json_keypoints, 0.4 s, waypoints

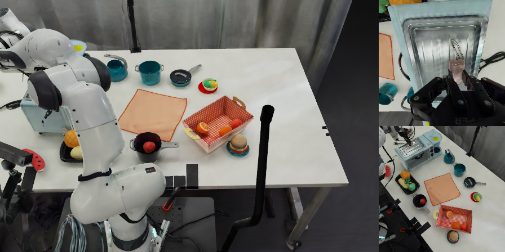R 630 429 224, 14 -6 -99, 11 99 -4, 26. Camera -450 -179 1157, 65 -1 -76, -2 -100 0
{"arm": {"points": [612.8, 436.1, 342.9, 627.1, 406.0, 225.4, 632.0, 452.0, 223.3]}}

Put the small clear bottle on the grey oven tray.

{"arm": {"points": [613.4, 435.8, 337.9, 629.4, 418.9, 219.8, 631.5, 439.1, 218.9]}}
